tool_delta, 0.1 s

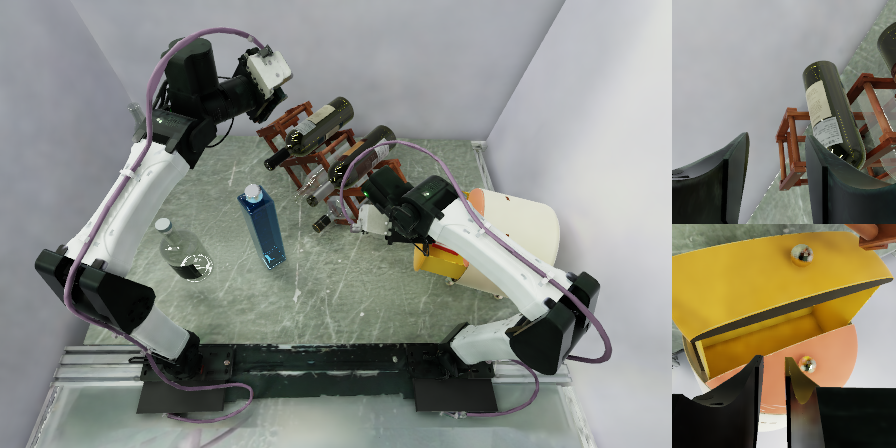R 227 631 375, 28 86 43, 5 -46 89, 12. L -99 424 572, 68 14 72, 54 57 -62, 40. Camera 854, 3 85 52, 100 -4 0

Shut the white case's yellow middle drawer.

R525492504484491504493 L500500500500500500501
